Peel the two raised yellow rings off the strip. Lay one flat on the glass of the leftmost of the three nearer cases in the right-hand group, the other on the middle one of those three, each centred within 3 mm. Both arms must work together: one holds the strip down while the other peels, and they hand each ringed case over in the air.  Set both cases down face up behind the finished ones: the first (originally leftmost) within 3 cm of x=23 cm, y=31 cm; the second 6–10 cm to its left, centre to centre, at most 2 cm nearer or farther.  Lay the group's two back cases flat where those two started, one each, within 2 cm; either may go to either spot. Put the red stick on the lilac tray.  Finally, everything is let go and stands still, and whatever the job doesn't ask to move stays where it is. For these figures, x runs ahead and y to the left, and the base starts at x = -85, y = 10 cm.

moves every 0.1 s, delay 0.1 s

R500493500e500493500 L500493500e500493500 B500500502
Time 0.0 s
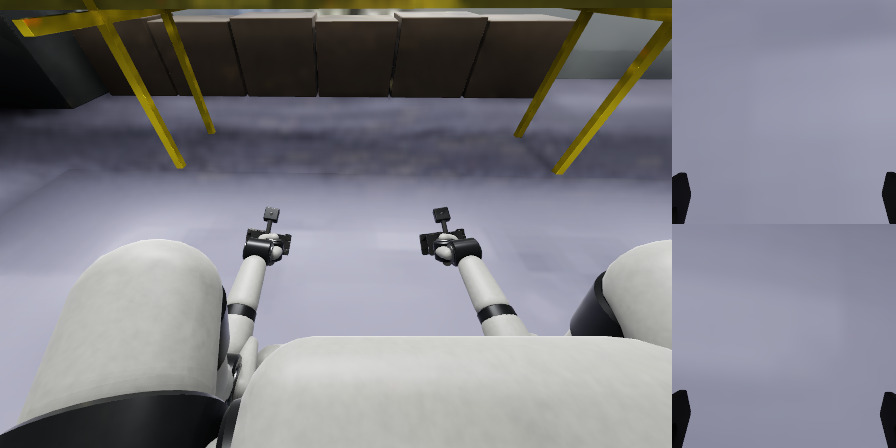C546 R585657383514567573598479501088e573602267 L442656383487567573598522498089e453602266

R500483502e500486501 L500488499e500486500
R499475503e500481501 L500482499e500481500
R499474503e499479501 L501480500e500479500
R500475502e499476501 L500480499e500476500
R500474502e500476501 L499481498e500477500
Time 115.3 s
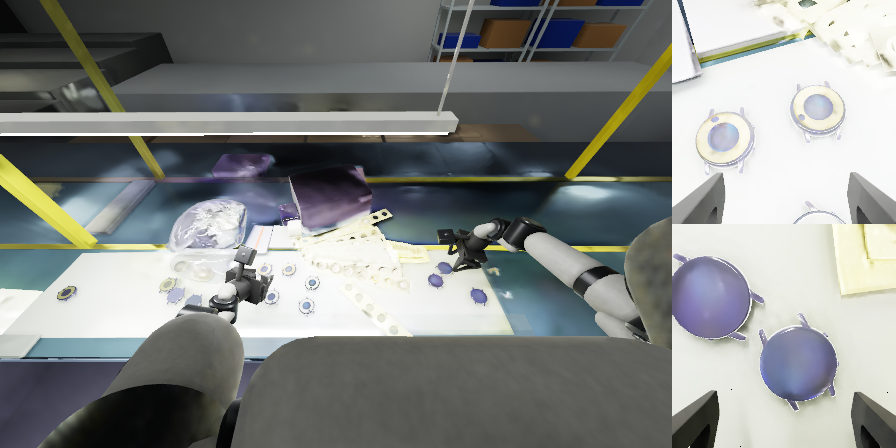C546 R594655359473596503509499600061e607572272 L449646344527558576594500467057e436592223

R497504504499494499500
R496504502
R498504502
R498506503
R499506503
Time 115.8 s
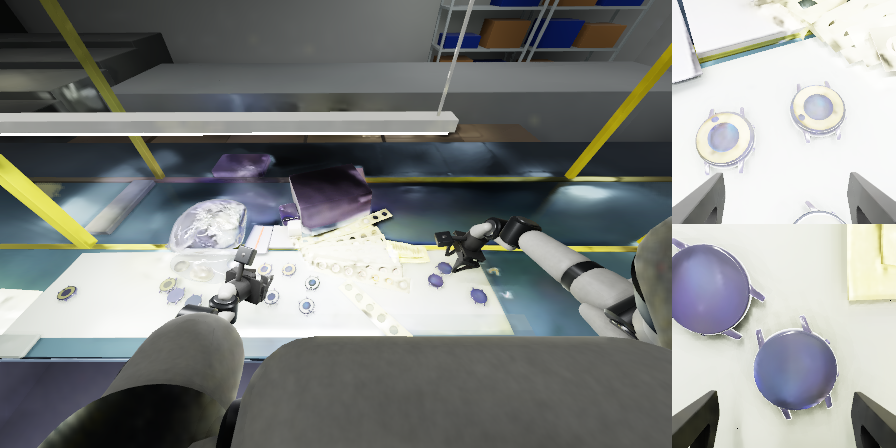C546 R594658359474597499502502600061e604572276 L449646344527558576594500467057e436592223

R498505504
R499504505
R500501504
R500497505
R500496505
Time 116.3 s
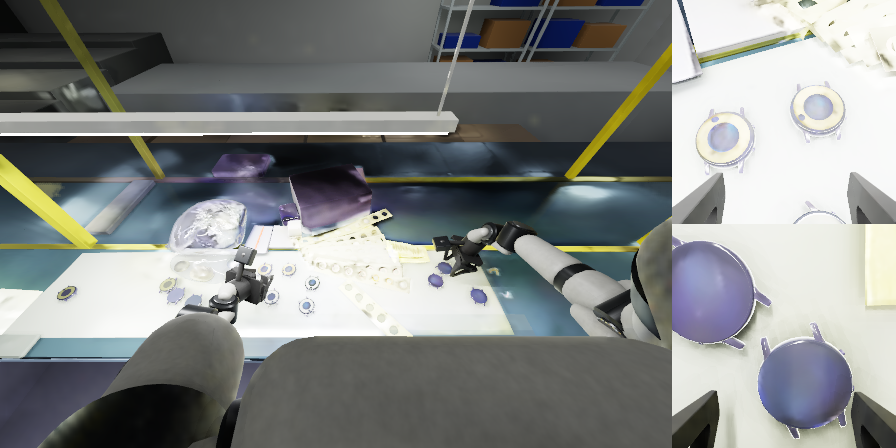C546 R594662358474597498501503600061e602573277 L449646344527558576594500467057e436592223

R500496505
R501496505
R501497504
R500498503
hold
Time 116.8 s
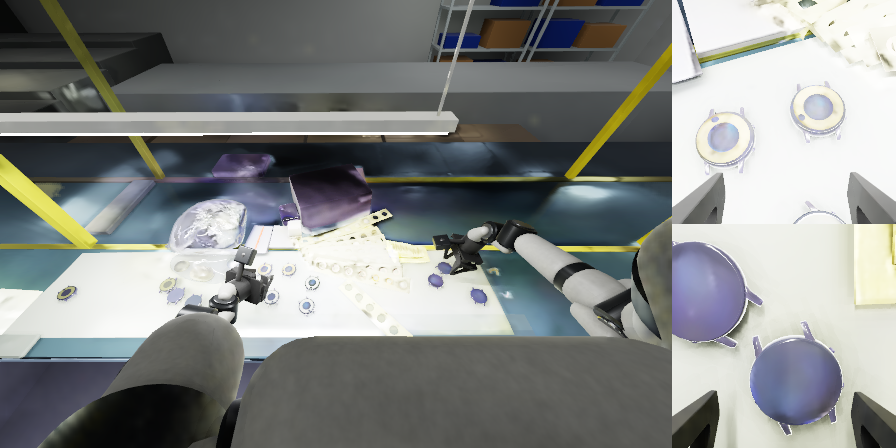C546 R594661359474597499502501600061e602573278 L449646344527558576594500467057e436592223

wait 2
R499504502
R499508503
R498507502
R497506501
R499506501
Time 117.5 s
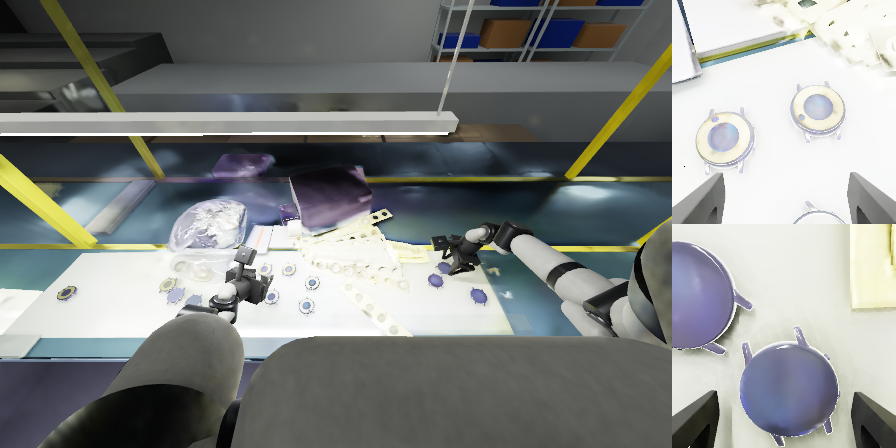C546 R593663360474597499502501600061e600574279 L449646344527558576594500467057e436592223

R500505500
R499504500
R500504500
R500504500
R499504500
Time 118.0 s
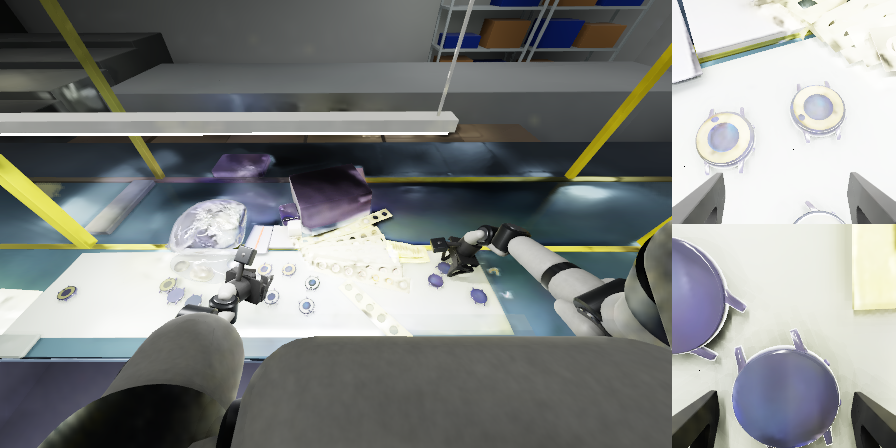C546 R594666360474597499502501600061e598575281 L449646344527558576594500467057e436592223

R499502500
hold
hold
hold
R500500500500499500495
R500500500500499500495
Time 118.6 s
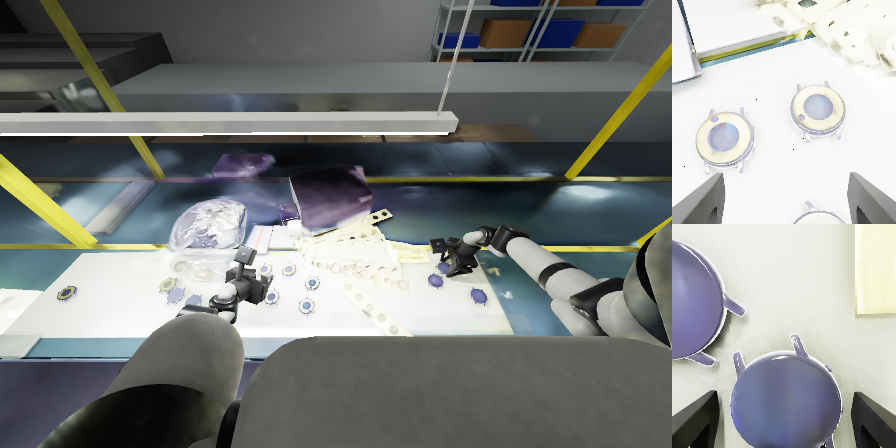C546 R593667360474597499502501600061e597575281 L449646344527558576594500467057e436592223

R500499500500500500492
R500499500500500500492
R500500499500500500492
R500501499500500500492
R500501499500500500492
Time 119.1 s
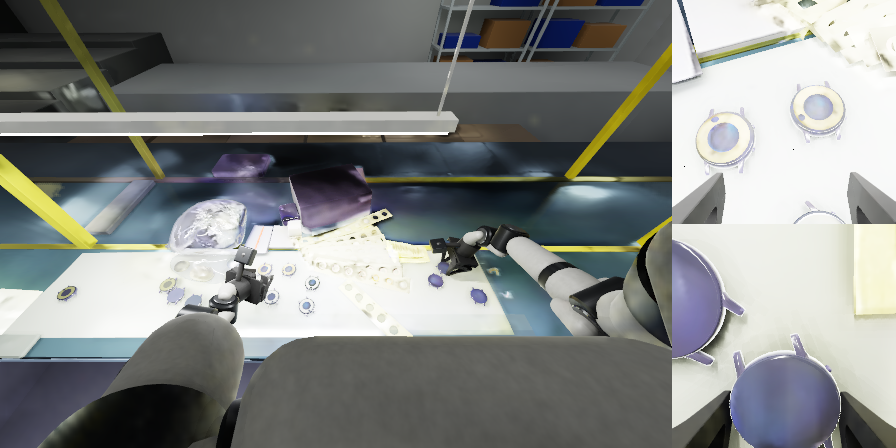C546 R593666361474597499501501600048e597575281 L449646344527558576594500467057e436592223

R500500499500500500492
R500500499500500501495
R500500499500500500506
R500495500
R500490500
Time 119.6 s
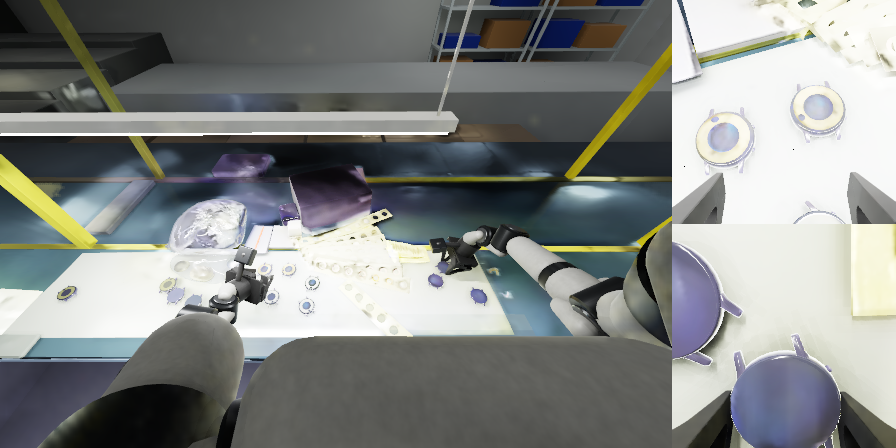C546 R593666361474597500501500600047e598574280 L449646344527558576594500467057e436592223

R504480490
R507474478
R516487465
R520502462497500499500
R514510464
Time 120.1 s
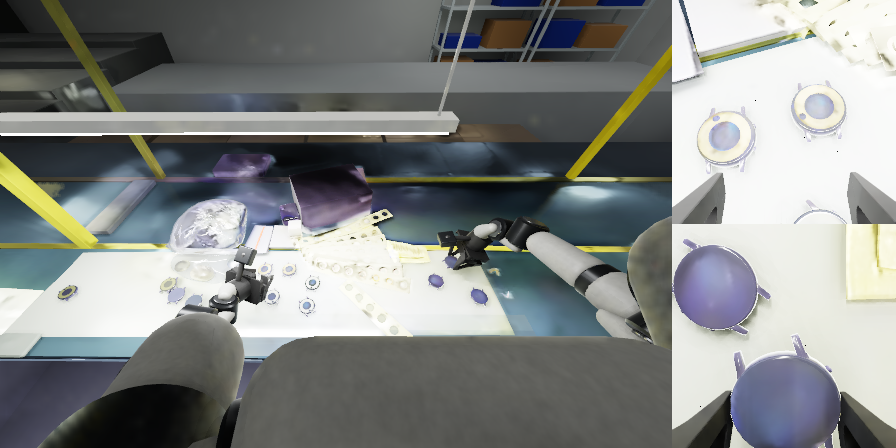C546 R595655356474596502500498600047e608571272 L449646344527558576594500467057e436592223

R508508475
R503509490
R501513497
R499514498
R497509499
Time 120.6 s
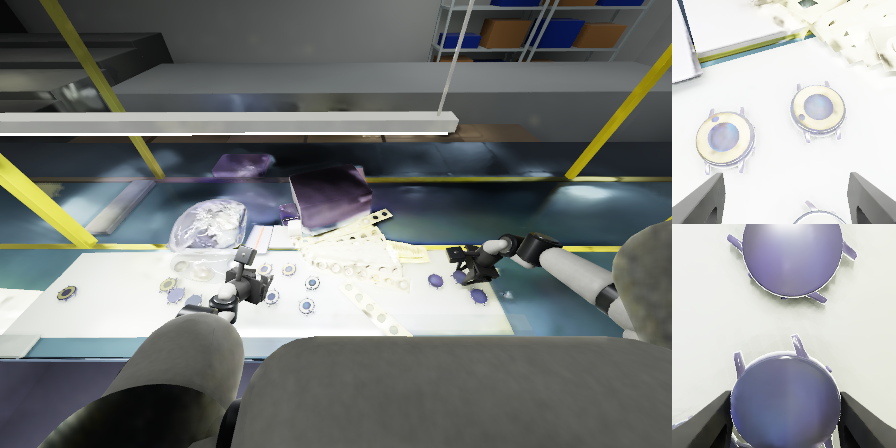C546 R599661348474597500502501600047e611570266 L449646344527558576594500467057e436592223

R498507500
R499508499
R499508500
R498506500
R499506500
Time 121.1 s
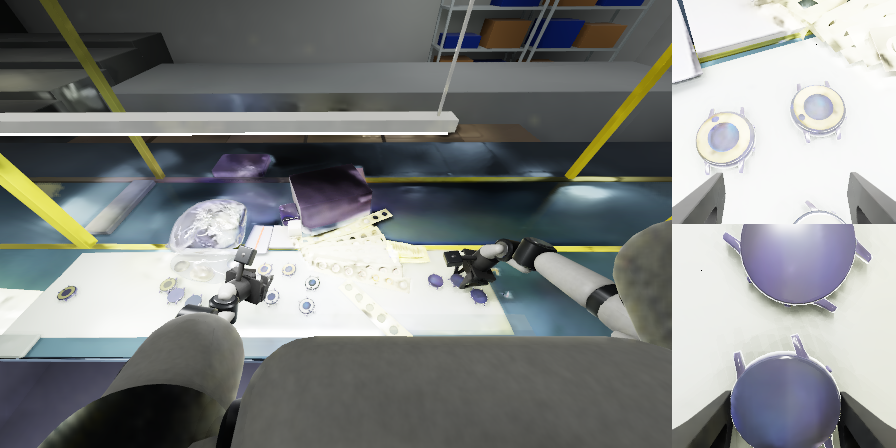C546 R599665347474597499501501600047e609573267 L449646344527558576594500467057e436592223

R499506500
R499504501
hold
hold
hold
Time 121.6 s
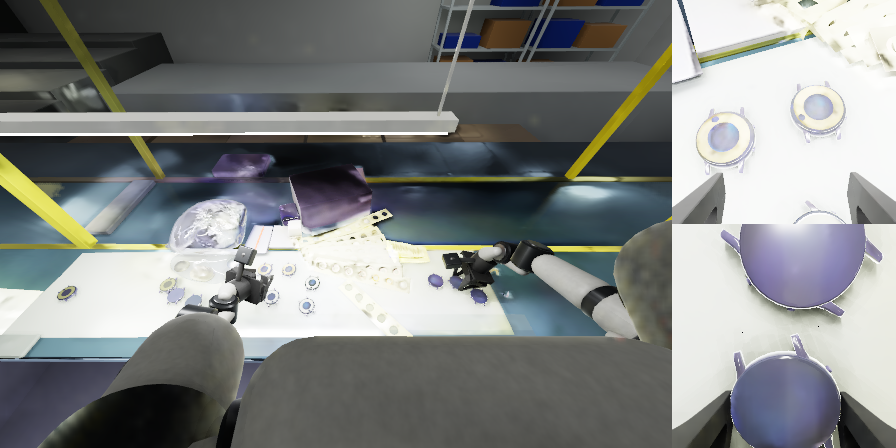C546 R599666347474596499501501600047e608574268 L449646344527558576594500467057e436592223

R499500500500500500514
R499500500500500500508
hold
hold
hold
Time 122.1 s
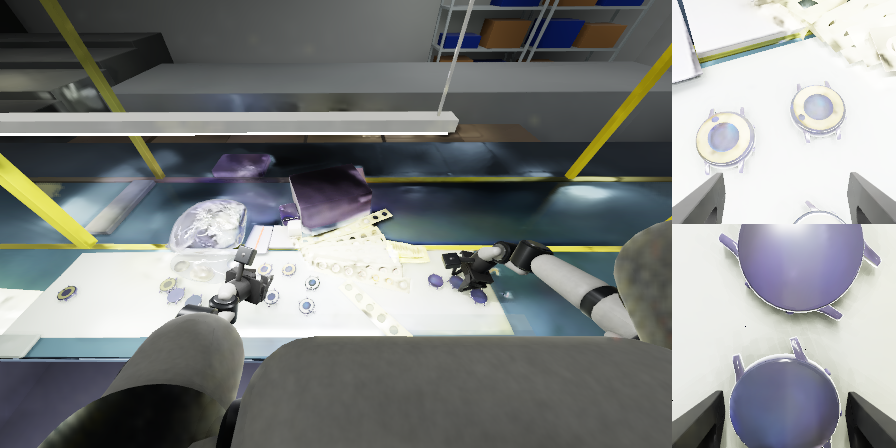C546 R598666347474596499501501600056e609573268 L449646344527558576594500467057e436592223

hold
R501496500
R501492500
R500488500
R502486498
R507476494
R513467491
R526474485
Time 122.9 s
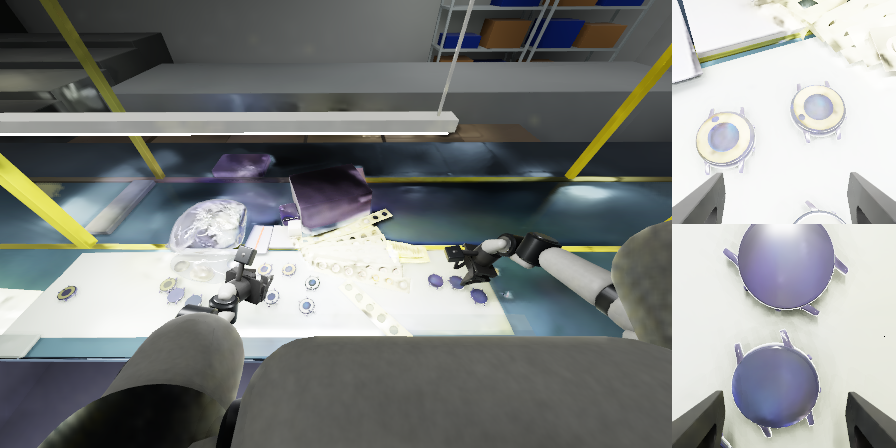C546 R598658348473596501500499600056e612569266 L449646344527558576594500467057e436592223

R533485483
R530494481
R515499486
R512496492
R513495492
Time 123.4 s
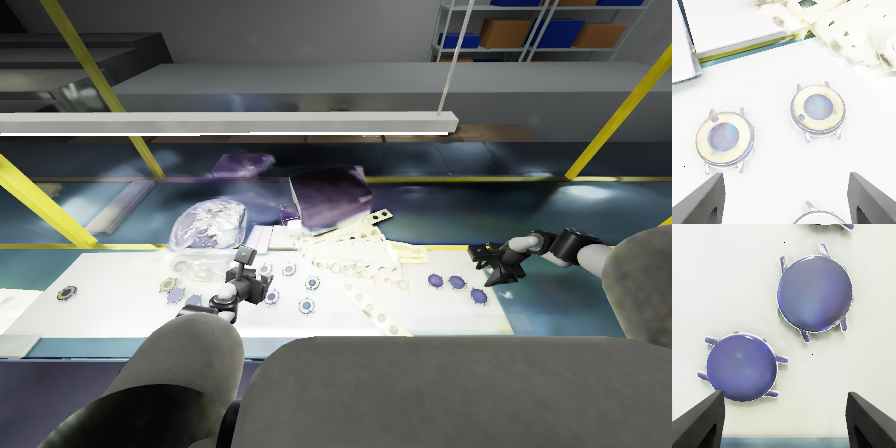C546 R610651342474597500501500600056e618561261 L449646344527558576594500467057e436592223

R515495492
R513496493
R509497494
R507498494
R508498495
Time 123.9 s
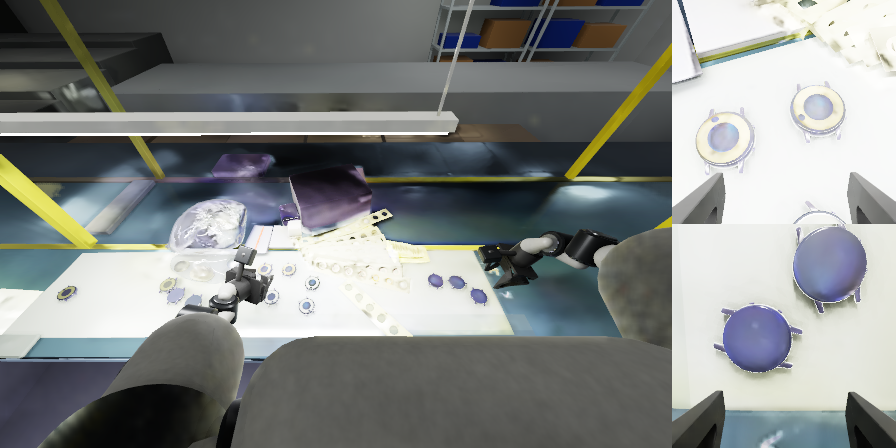C546 R615649340474597500501500600056e620559260 L449646344527558576594500467057e436592223

R508498495
R508497495
R506498496
R503499498
hold
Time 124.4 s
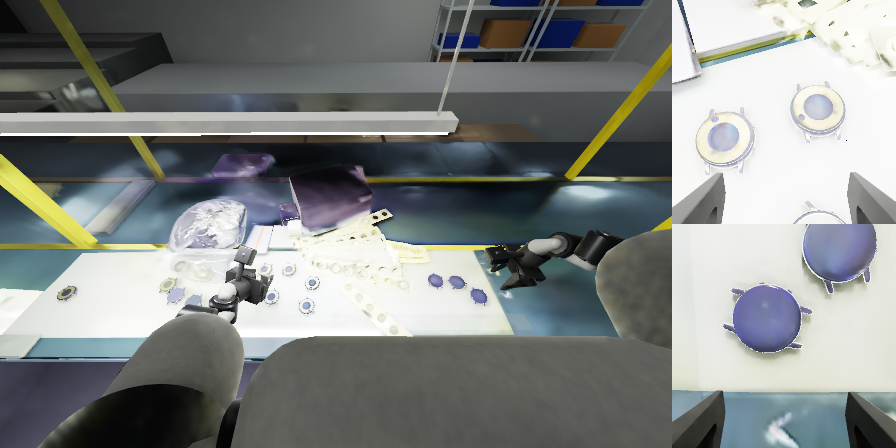C546 R618648338474597500501500600056e621557259 L449646344527558576594500467057e436592223

hold
hold
hold
hold
hold
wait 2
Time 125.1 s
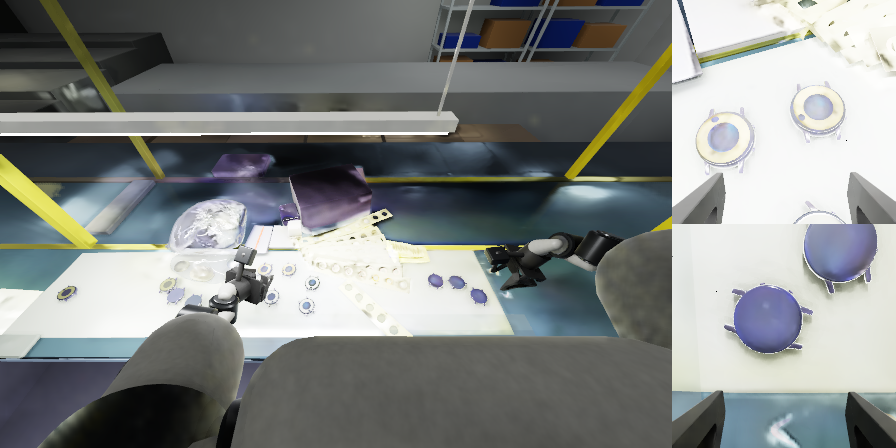C546 R618648338474597500501500600056e621557259 L449646344527558576594500467057e436592223

hold
hold
hold
hold
hold
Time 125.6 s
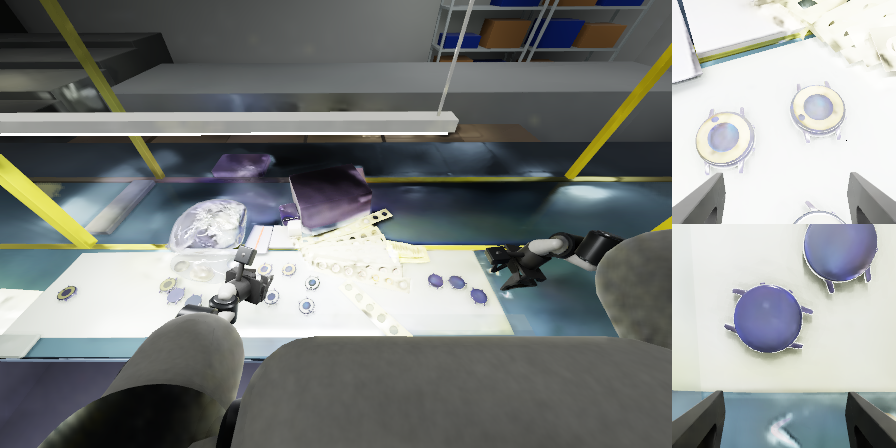C546 R618648338474597500501500600056e621557259 L449646344527558576594500467057e436592223

done
